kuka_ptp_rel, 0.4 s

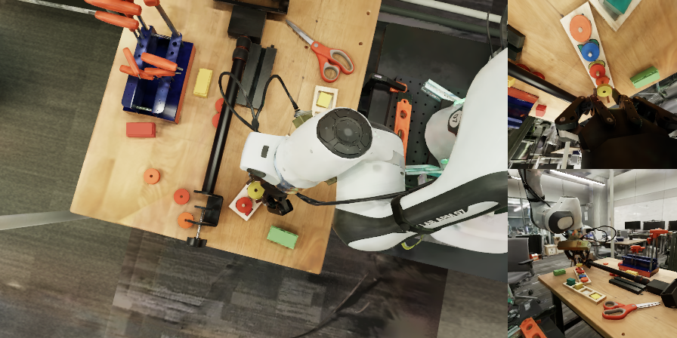R joints 7 4 27 -152 27 176 -36, 432 264 67, 26 24 -94, -68 73 0, 36. Camera 428 293 812, 3 -9 -100, -96 -27 0

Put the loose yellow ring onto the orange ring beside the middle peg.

PTP_REL {A1 0.02, A2 3.40, A3 0.03, A4 0.17, A5 0.08, A6 3.18, A7 -0.74}
GRIP(0.2)
